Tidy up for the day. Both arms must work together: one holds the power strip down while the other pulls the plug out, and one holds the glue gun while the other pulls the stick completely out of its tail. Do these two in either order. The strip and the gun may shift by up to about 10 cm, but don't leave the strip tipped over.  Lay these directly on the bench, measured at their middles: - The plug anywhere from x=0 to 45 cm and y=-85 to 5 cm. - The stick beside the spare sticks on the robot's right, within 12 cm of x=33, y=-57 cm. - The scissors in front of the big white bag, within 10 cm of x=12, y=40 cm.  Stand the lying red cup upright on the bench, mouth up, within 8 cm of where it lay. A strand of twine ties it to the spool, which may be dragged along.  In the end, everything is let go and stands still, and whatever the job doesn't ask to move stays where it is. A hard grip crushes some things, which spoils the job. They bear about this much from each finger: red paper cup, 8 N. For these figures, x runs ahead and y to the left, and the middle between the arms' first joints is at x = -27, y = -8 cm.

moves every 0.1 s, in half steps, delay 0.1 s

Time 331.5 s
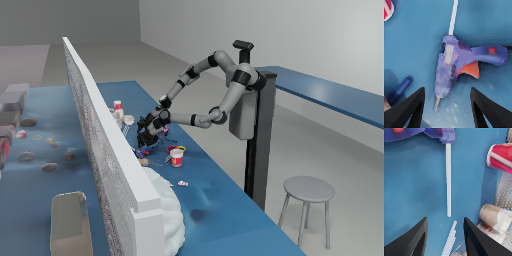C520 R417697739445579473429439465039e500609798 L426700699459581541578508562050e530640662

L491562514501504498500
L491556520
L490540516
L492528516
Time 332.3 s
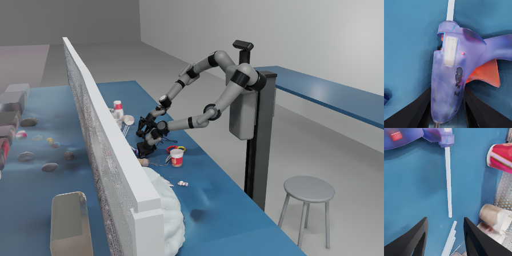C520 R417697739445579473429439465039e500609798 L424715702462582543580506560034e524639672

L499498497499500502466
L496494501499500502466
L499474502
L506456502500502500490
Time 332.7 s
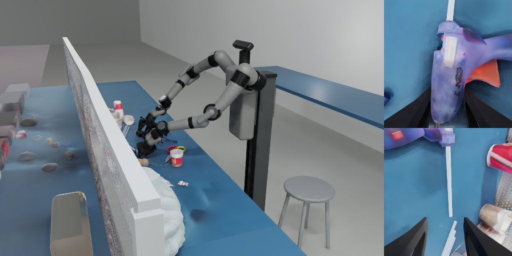C520 R417697739445579473429439465039e500609798 L424715702462582543580506560034e524639671

L513452505499506502490
L522460504500510500490
L517482500501506498490
L506496494
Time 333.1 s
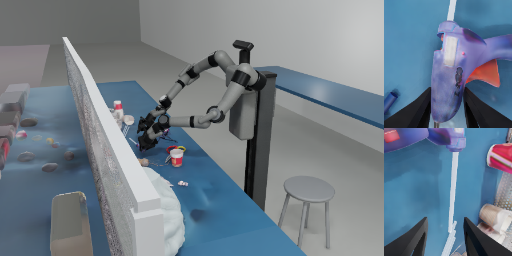C520 R417697739445579473429439465039e500609798 L426707704462581544582508557034e528641666

hold
hold
L501496503
L501496503
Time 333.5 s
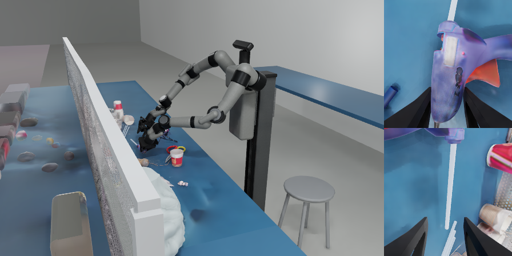C520 R417697739445579473429439465039e500609798 L427707702462582543581507558034e528641665

L501498503
hold
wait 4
R483514494
R467530491500496500500
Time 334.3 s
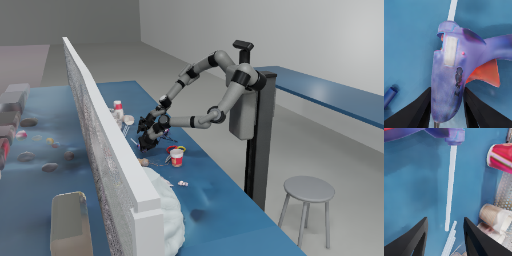C520 R416697739445579473429438465039e500610797 L427707702463582544582507557034e528641664

R464544483
R469552479
R476548477
R485540478
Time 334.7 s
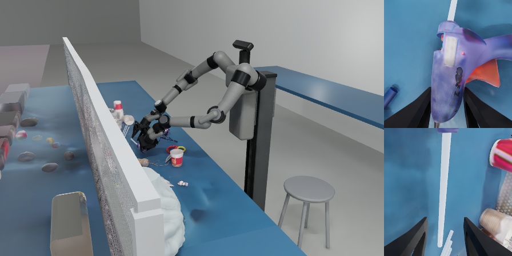C520 R409703738444579473430438464039e497616791 L427707702463582544582507557034e528641664

R494522487498496499461
R500508494498498499461
R500500500500498500477
R499500504500500500494
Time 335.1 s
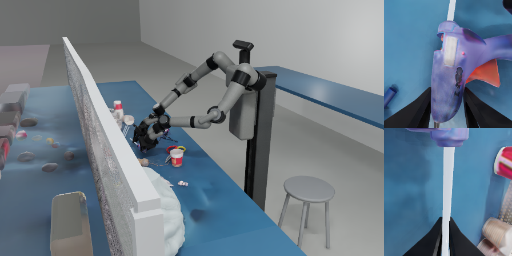C520 R407708735445579471430438464006e496621787 L427707703463582544582507557034e528641664

R501502504500500500494
R501502504500500500495
R495502515
R488500523
R484500533
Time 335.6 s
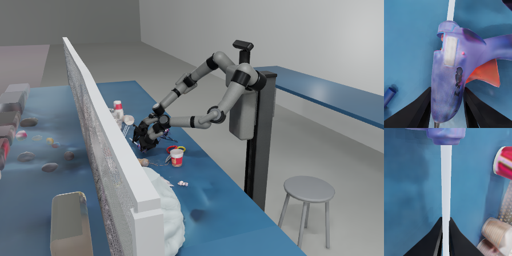C520 R406708735446579470430438464006e496621787 L427707703463582544582507557034e528641664

R482500538
R484502533
R491502520
R495502513
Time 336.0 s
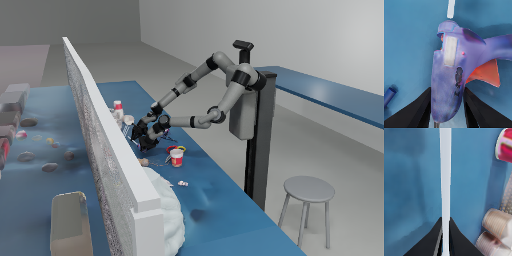C520 R403708742445578471430438464006e496621787 L427707703463582544582507557034e528641664

R497500509
R495500515
R494500511
R497502509
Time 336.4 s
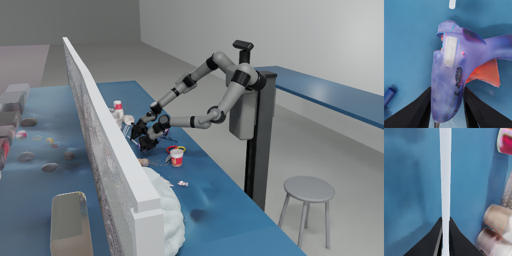C520 R401708744445578471430438464006e496621787 L427707703463582544582507557034e528641664

R496502511
R497502508
R495500509
R499502504
